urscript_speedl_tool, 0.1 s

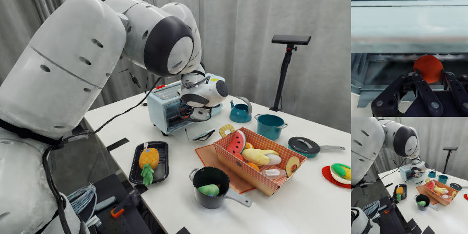R 7 480 860, -44 64 63, 82 0 57, 36. Camera 557, -4 50 87, 100 9 0

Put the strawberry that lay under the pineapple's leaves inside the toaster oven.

speedl(in_tool([0.000, 0.000, 0.000, 0.00, 0.00, 0.00]), a=5)
rq_move(235)
